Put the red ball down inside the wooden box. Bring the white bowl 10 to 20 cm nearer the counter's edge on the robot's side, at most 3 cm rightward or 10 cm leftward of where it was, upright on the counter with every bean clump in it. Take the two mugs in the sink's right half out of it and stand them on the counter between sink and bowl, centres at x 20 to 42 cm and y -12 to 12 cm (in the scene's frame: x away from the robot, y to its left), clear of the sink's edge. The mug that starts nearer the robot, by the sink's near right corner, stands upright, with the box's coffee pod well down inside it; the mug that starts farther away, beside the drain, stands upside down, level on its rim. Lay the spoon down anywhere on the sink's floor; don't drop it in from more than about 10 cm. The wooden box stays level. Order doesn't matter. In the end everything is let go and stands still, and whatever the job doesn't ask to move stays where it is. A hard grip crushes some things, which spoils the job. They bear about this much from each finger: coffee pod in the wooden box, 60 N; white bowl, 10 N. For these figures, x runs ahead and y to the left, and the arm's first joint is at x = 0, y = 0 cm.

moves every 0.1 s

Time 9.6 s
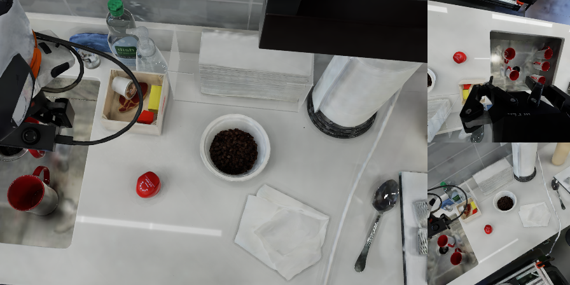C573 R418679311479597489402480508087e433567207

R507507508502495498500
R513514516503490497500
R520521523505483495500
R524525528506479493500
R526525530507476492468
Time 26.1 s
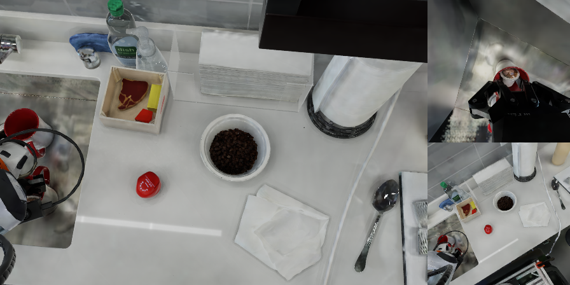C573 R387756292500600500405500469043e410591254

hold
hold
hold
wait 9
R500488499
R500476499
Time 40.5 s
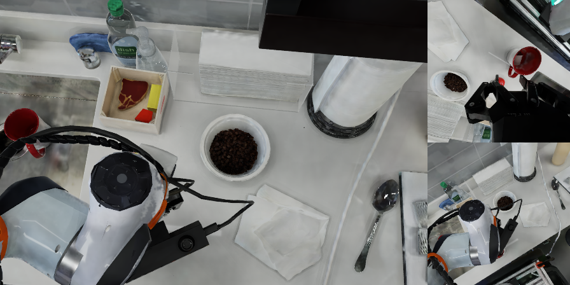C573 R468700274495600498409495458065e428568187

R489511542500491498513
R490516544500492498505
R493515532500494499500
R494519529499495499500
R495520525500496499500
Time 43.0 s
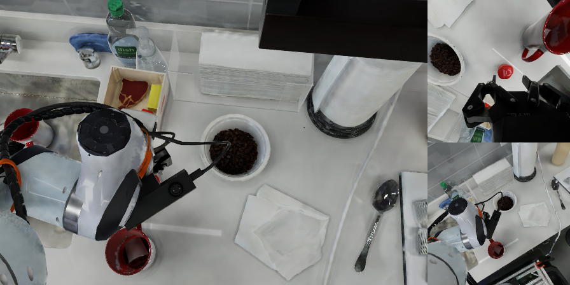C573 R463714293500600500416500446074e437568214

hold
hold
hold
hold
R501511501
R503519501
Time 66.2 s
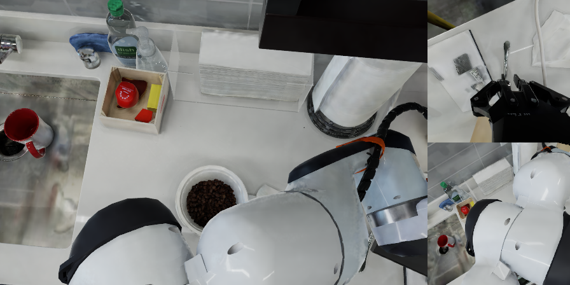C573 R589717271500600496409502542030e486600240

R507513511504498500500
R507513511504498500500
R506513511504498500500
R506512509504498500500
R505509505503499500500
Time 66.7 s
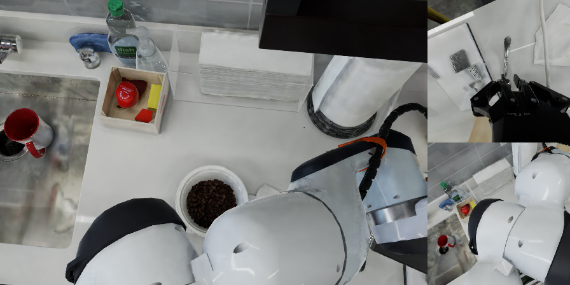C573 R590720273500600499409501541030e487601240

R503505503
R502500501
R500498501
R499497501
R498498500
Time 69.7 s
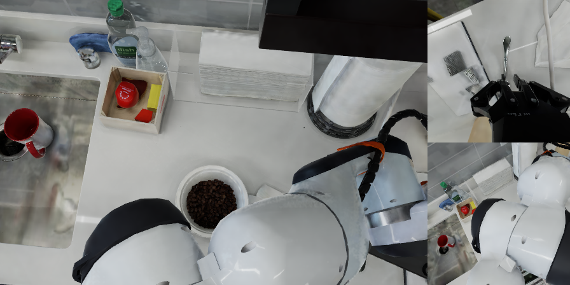C573 R588724273499600500409499541030e488603241

R507523501
R508520501
R508518501
R508516502
R509515502
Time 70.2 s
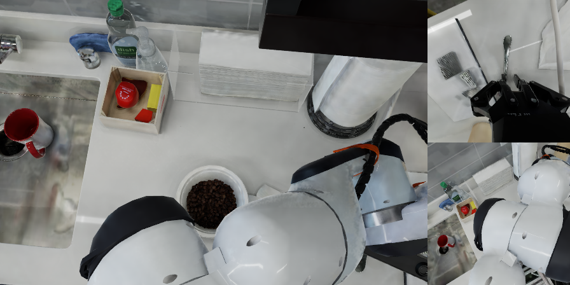C573 R588729272499600499409499541030e489605242

R509514502
R509514501
R509512501
R509511501
R509509502
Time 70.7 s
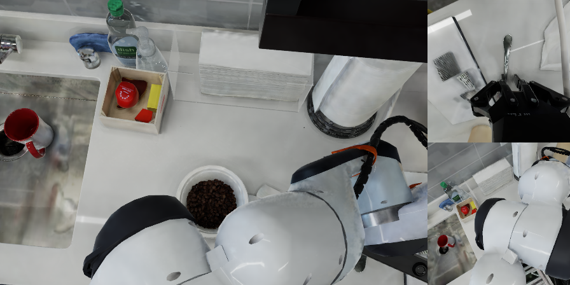C573 R588731272499600499409500542030e490606242

R509508502
R509507502501499499470
R509507502501499499470
R509506501501499499473
R508505501501499499483
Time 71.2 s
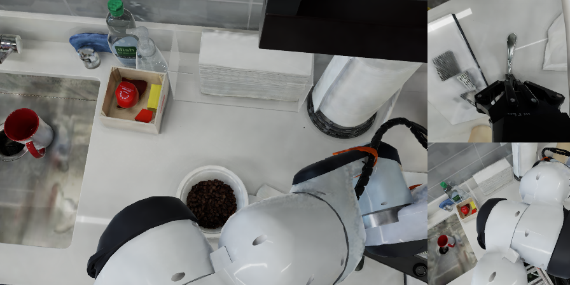C573 R589732272500600500409500541008e491607242

R506503502500499500492
R503503501500500500492
R501503501500500500492
R498502500
R497502500
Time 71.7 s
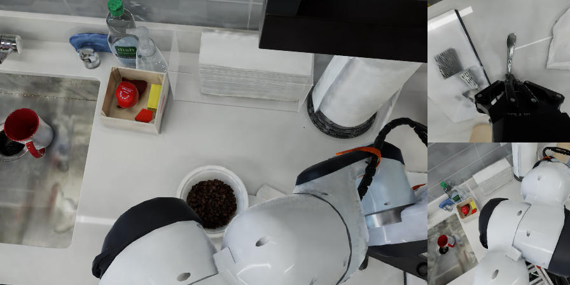C573 R591733273501600500409500540007e491607242

R497502500
R497502500
R497502500
R497502500
R497502500
R497502500
R497502500
R497502500
R497502500
R497502500
R497490500
R497477500
R497454500
R497431500
R495414499
R493427496
R490428493497500501492
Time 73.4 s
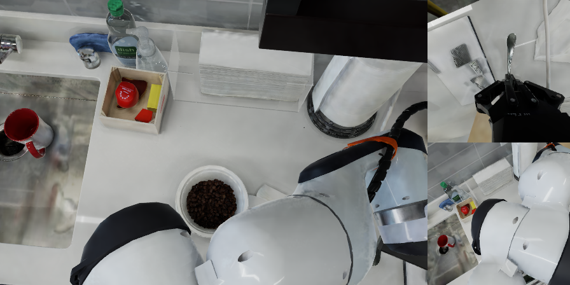C573 R592717275501600503408499540007e488601239

R481440493496498501492
R474445494496497501492
R464451497496496500492
R455456499496495500492
R447463499496493500492
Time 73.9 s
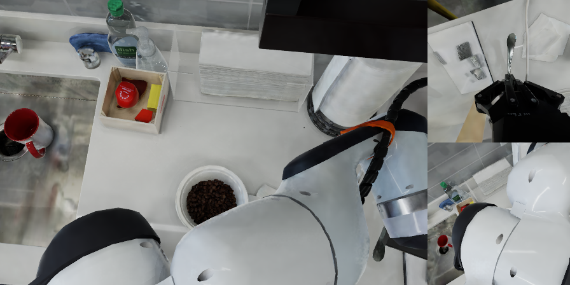C573 R587701278500600503406499534007e482593237

R442468499496493501492
R440474498497492500492
R440478497498492500492
R442482497498491499492
R443485498498491498492
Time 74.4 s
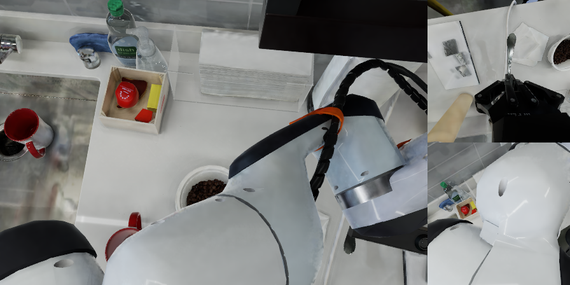C573 R569696282498600501403498524007e471583233

R443487499499490498492
R443488500499490498492
R444488501500490498492
R445487501500489497492
R445487501500489497492
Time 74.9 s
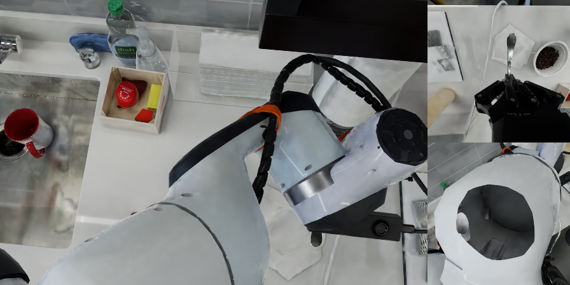C573 R549696286498600500401498510007e461576228

R445487501500489497492
R445488501500490498492
R446488501500490498492
R448488501500490497492
R449489501500490497492
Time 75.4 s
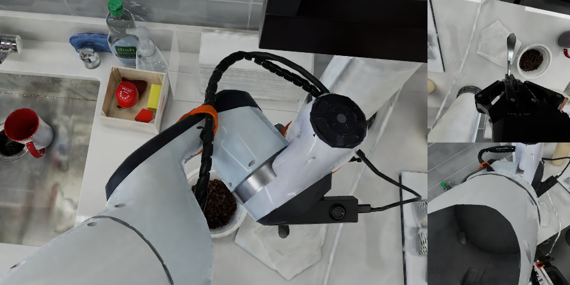C573 R530695290497600500400497496007e453572222

R449489501501490497492
R449489501501491497492
R449490501501491497492
R449490501500491497492
R449490501500491497492
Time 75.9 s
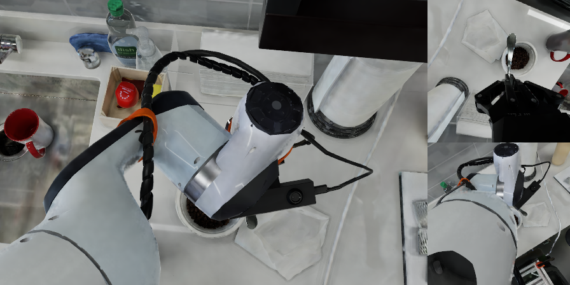C573 R512695294497600499402497482007e447569217

R450491500500491497492
R451492500501491497492
R451492499501491497492
R452493498501492497492
R452493498501492496492
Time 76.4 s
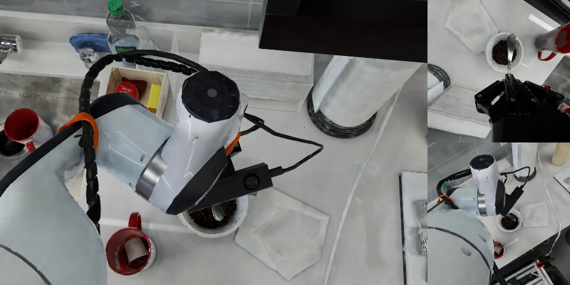C573 R495696297497600499405497470007e442568213

R452494497501491496492
R452494497501491496492
R452495496501491497492
R453495496502491497492
R454496496502491497492
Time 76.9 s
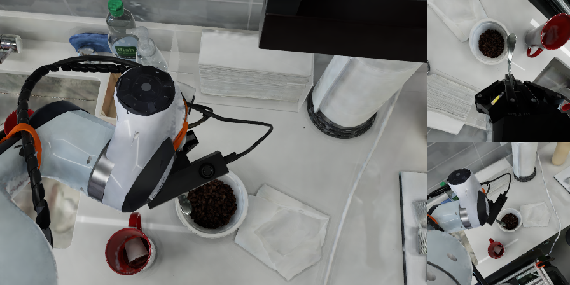C573 R475697299498600498410497456007e437567208

R453496496502492497492
R453497495502492497492
R452497495502492498492
R452498495502492498492
R453498495502492498492
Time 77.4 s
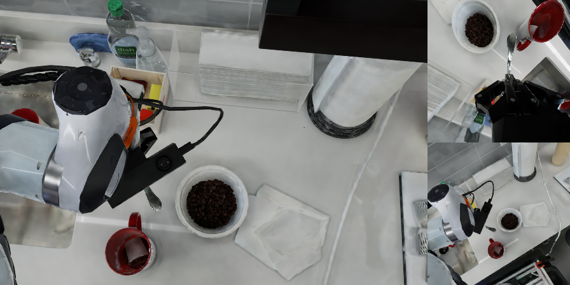C573 R457699299499600498417498444007e434567206

R452498495502492499492
R452499494503492499492
R452499494503492499492
R453500493503492499492
R453500492502493500492
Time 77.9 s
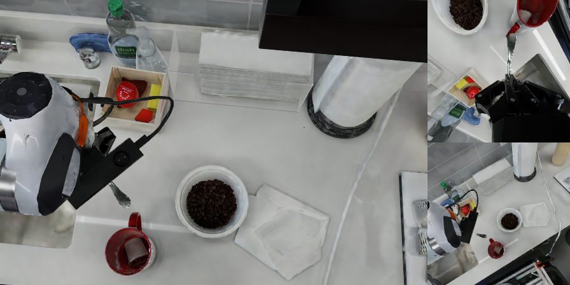C573 R439702298500600498425498433007e432567205

R454501492502493500492
R454501492502493500492
R454502492503492499492
R454504492503492499492
R454505492502492499492
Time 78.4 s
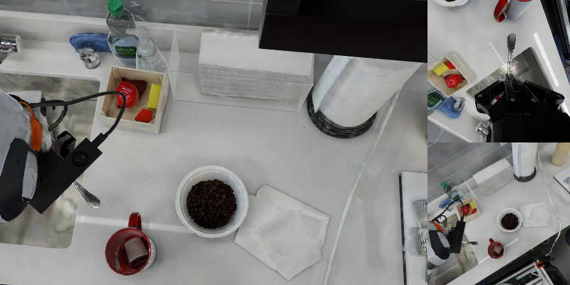C573 R421705296500600499435499424007e430567205

R454506492502492500492
R455507493501492500492
R455509494501492500492
R456511495501492500492
R458516496501492500492
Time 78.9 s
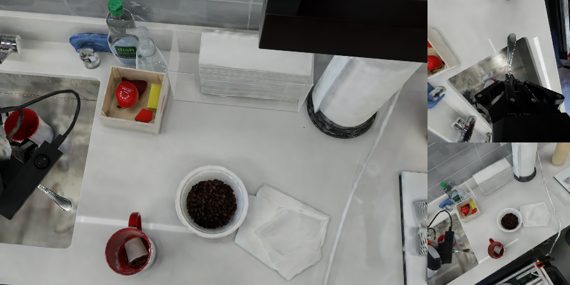C573 R404709293500600499446499416007e427567208

R460521497501491500492
R465528499501490500492
R469534501501490500492
R475539502501489499492
R479542503501489499492
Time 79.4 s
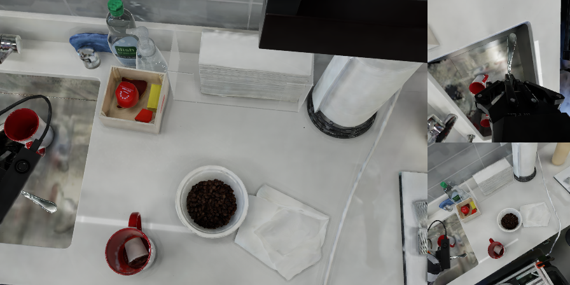C573 R392720291499600500459499409007e425570221

R482545503500489499492
R484546504500489499492
R487547505500490499492
R490548506501490499492
R493549506501490499492
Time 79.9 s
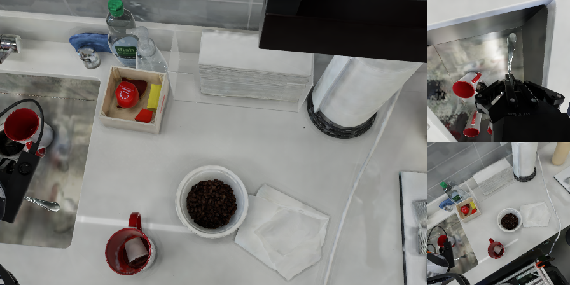C573 R386737290499600499473499404007e421578240

R495549506501490499492
R497549506501490499492
R498549507501490499492
R499549507502490499492
R500547508502491498492
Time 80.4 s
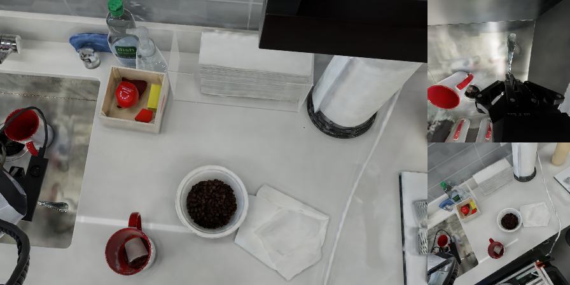C573 R385756289498600498486498401007e414590255

R501535507502493498492
R501530508502495498492
R502525509502497499492
R503521509502498499492
R504518508502499499492
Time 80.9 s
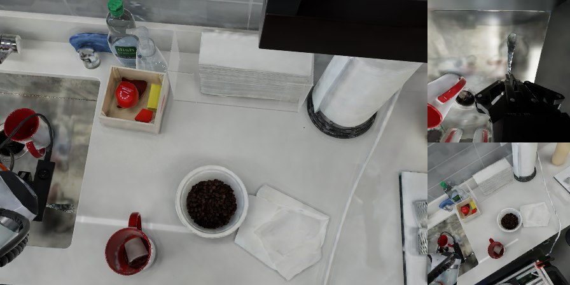C573 R384768289499600498489498401007e408601262

R504511507502499498492
R504509507503498498492
R503506507503498498492
R503506506503499498492
R503506506
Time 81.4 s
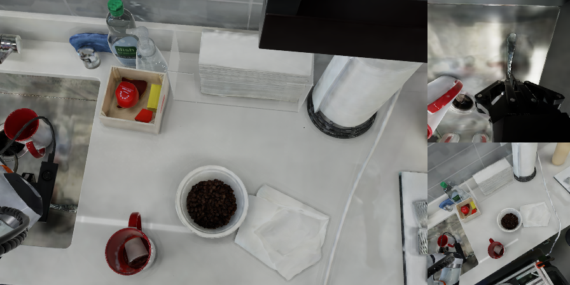C573 R384773289499600498490498400007e405605265

R503506506
R503506506
R503504506
R503501506
R503498506
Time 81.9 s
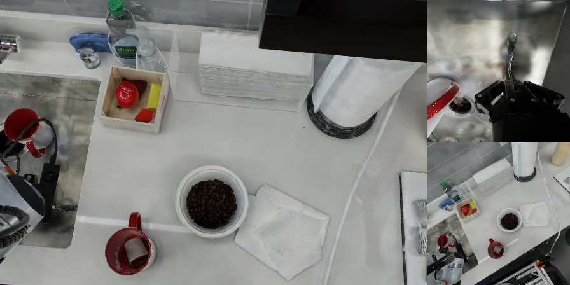C573 R384776289499600498491498400007e403608266

R503496507
R504496506
R503496505
R502496502
R501496501
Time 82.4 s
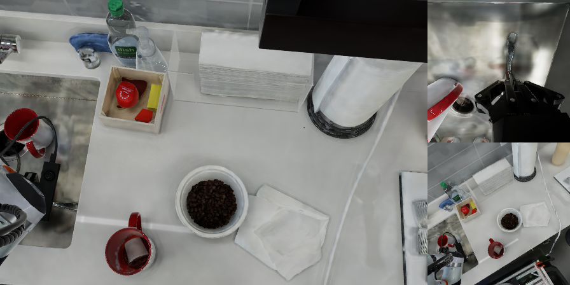C573 R385776291500600500490500400007e402608265

R501497500
R501497500
R500497500
R500497500
R500497500
R500498499
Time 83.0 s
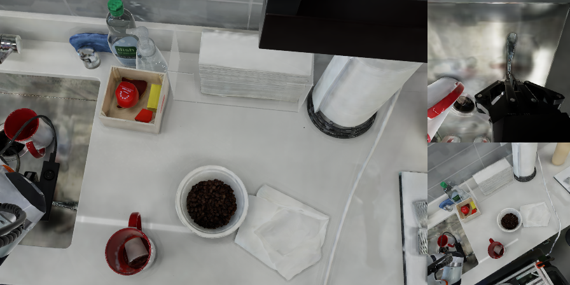C573 R385775291500600501490501400007e402608265

R501498498
R501499497
R501499497
R501499497
R501499498
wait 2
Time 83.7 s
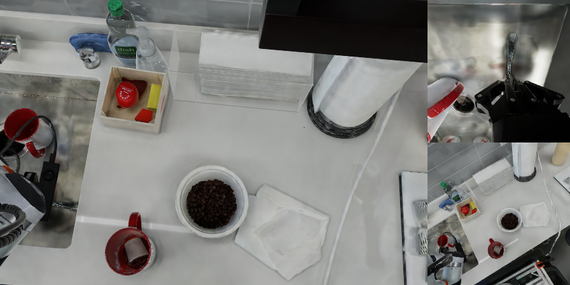C573 R385775291500600501490501400007e402608265

hold
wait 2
R500501500499500500532
R500501500499500500532
R500501500499500500531
R499501501500500501522
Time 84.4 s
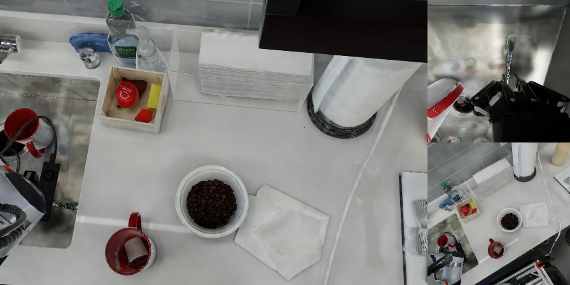C573 R385775291501600500490500400026e402607265

R499501501500499501513
R499501501500499501505
hold
hold
hold
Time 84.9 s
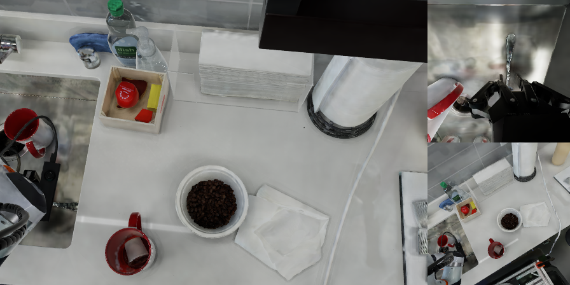C573 R385775291500600500490500400039e403607265

hold
hold
hold
hold
R500488500
R500475500
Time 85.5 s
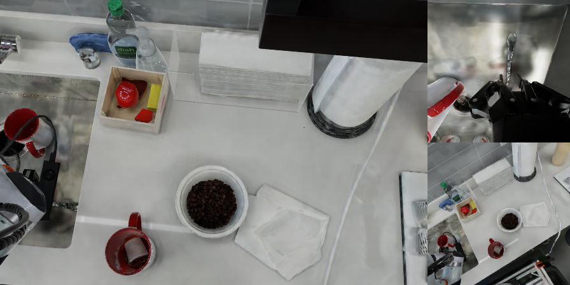C573 R384774291499600500491500400039e404606265

R499460504500502500500
R500448505500504499500
R500445512500507498500
R499447517500509498500
R497454521501513498500
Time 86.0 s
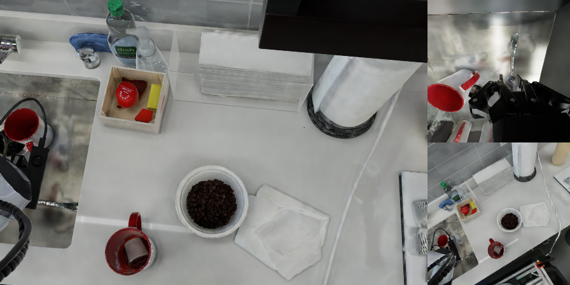C573 R382759298499600502486502401039e411596259

R494461524501516498500
R491468526501518498500
R488472530500519499500
R486474533500519499500
R486476534500519499500
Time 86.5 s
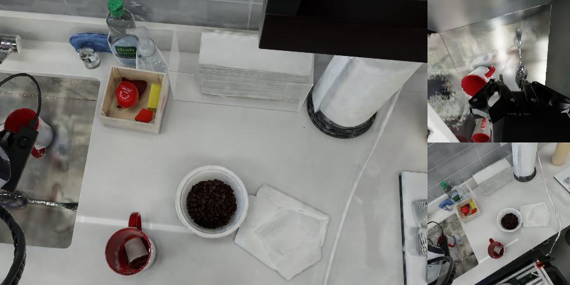C573 R380748309501600504471504405039e414589254

R489484524500515499500
R489487521500514499500
R489490518500513500500
R489491517499513500500
R489493513499511500500
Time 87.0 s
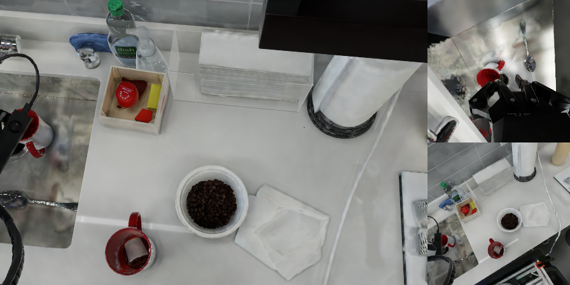C573 R377742319502600506457507410039e414589254

R489497511499510499500
R489501509499509499500
R489504508499509499500
R490507508499508500500
R492509508499508500500
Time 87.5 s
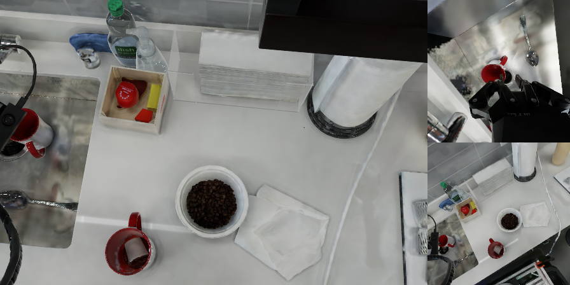C573 R375739324503600507450507414039e413589254

R493510508499508499500
R493510508499507499500
R493509506499506499500
R493508503499505499500
R494507500499505499500
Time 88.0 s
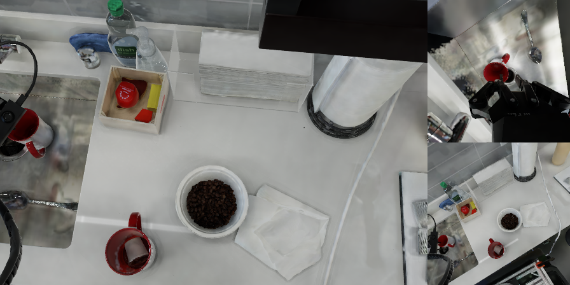C573 R374740327503600507447508415039e412591255

R495507499499504499500
R495507498498504499500
R496507498498504499500
R496506499499503500500
R497505500
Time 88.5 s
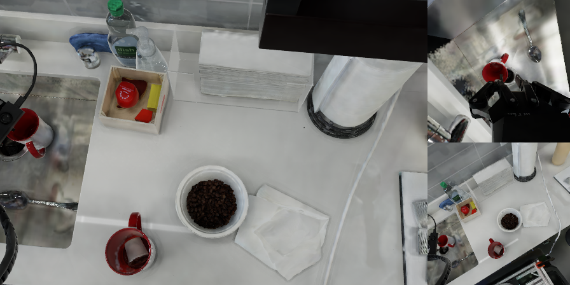C573 R373741327504600506445507417039e411592256

R499503500
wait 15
R501499498
R501499498
R500508501
R498516503
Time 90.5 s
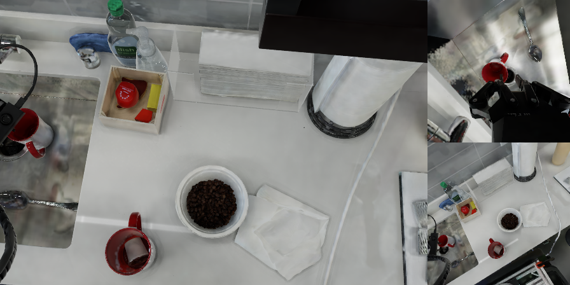C573 R373742327504600506444507417039e410593256

R498523505
R498528506
R499528508
R499523510
R499520511
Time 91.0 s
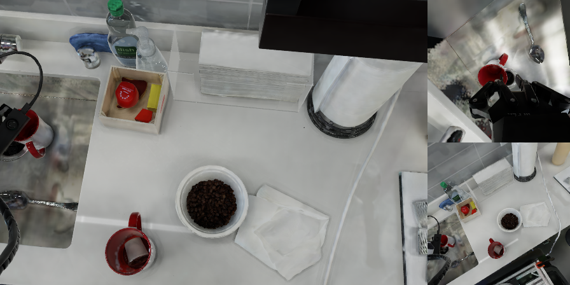C573 R373749326503600505444506417039e409596259

R499517510
R499516510
R500515509
R500515509
R500516509
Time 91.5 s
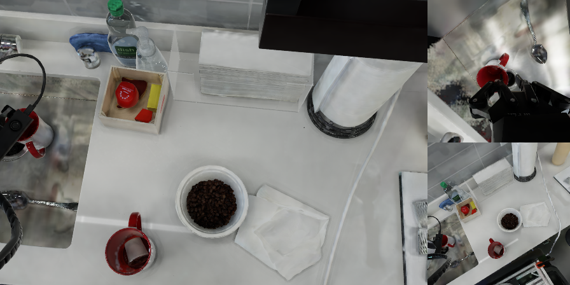C573 R373752327503600505444506418039e408598261

R500515509
R500513508
R499510508
R499508508
R499507508
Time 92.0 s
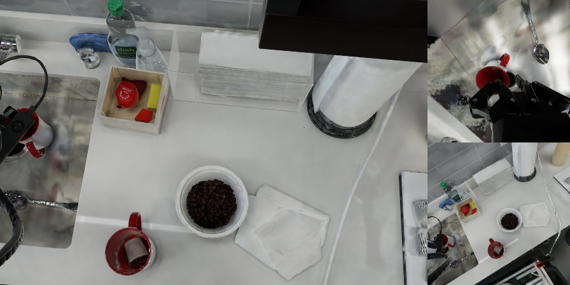C573 R373754327502600505444505418039e408600262

R499506508501499498460
R500506506501499498460
R500505504500499498463
R500503502500500499473
R500501501500501499482
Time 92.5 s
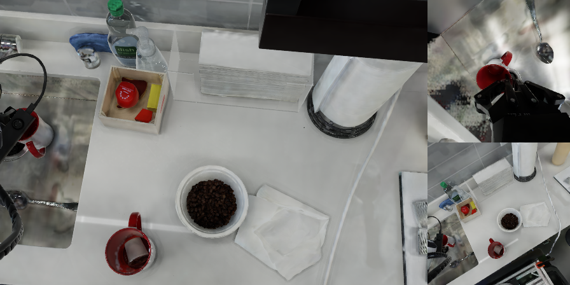C573 R372756329503600506445507417009e407602263

R501499500500501499490
R502499499500501499491
R502499499499500500491
R502499499
R502499499
R502499499
R502499499
R502499499
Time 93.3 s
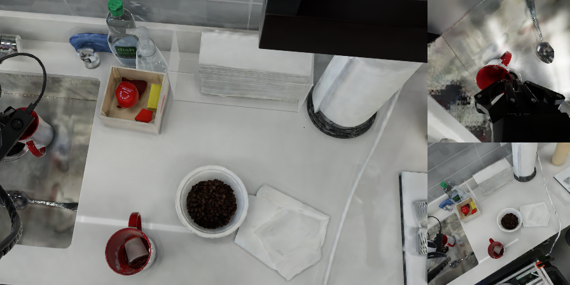C573 R373756329504600506444507417009e406602263

hold
hold
R499499498
R499499498
R499499498
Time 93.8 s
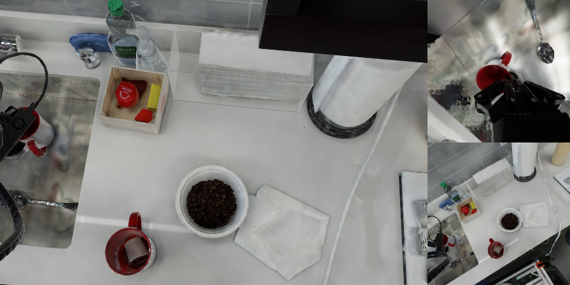C573 R373756329504600506444507417009e407602263

R499499498
R499499498
R499499498
R498499498
R498499498
R499499499
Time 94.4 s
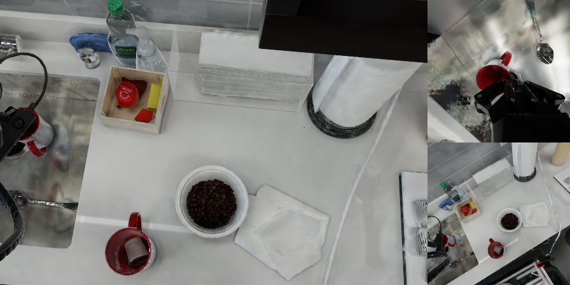C573 R373756329504600505445506417009e407602263

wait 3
R502486499
R503473498
R507451496
R511432494
R515426491501499500491
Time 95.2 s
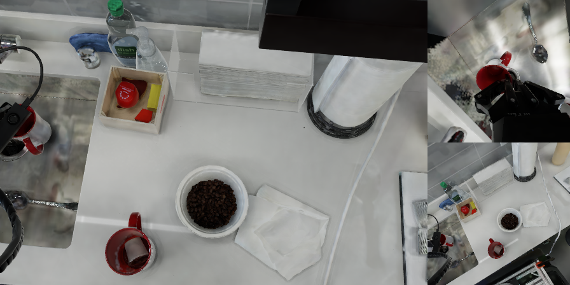C573 R373749329504600505445506417009e409597260

R518427487
R520436483501498500491
R522444480
R524451478501497501491
R526455478501497502491
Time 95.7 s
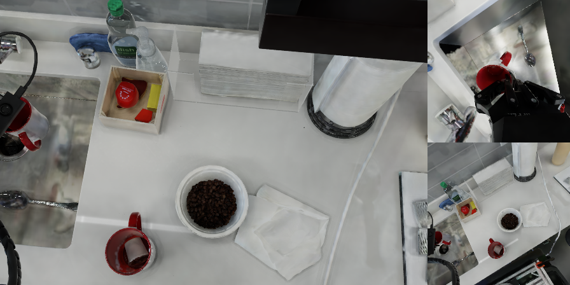C573 R380728325505600505447507415009e417583247

R529458477501496502491
R531459477501495501491
R533462475501495501491
R533464475502494501491
R534467474502494502491
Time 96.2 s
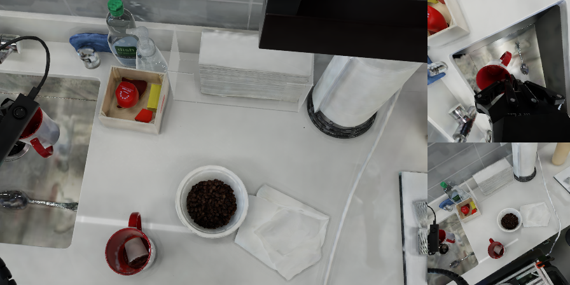C573 R394716316505600504454506411009e424574233

R535470474502494502491
R536473473502493502491
R537475474503493501491
R538477474503493501491
R539478475503493502491
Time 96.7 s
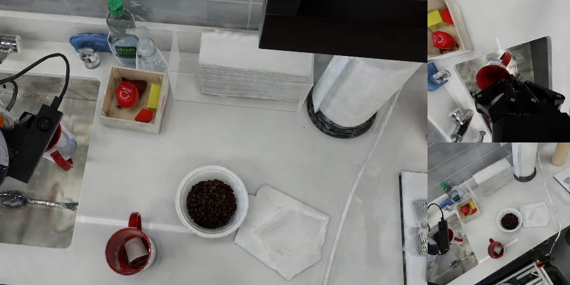C573 R406711307504600503462505407009e428569220

R539479476504493502491
R539480477504493502491
R539480477504493502491
R538481477504493502491
R538481478504493502491
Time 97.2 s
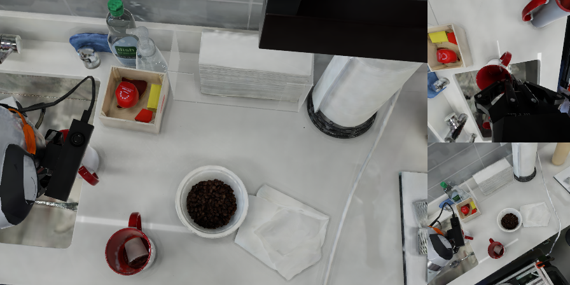C573 R422708297504600503472504404009e432567207

R538481478504493502491
R537482479504493502491
R535484482505494502491
R527485487505495501491
R521493492505496501491
